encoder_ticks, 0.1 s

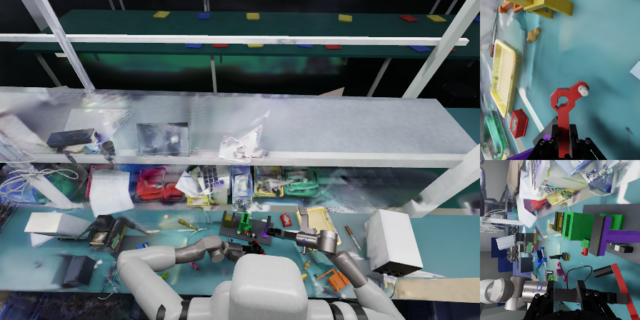R joints -4 54 -11 -124 132 41 -26, 343 -70 199, 31 86 -40, 3 -44 -90, 30. L joints -56 49 98 -114 22 -1 -19, 295 -47 61, 13 -77 -62, -41 53 -74, 14. Camera -52 57 1192, 63 0 -77, 2 -100 1
1997,2660,1927,634,3548,2515,1755,30,1412,2604,3161,752,2301,2042,1826,14

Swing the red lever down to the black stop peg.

2069,2596,1841,631,3615,2466,1683,30,1531,2732,3154,729,2446,2023,2054,0
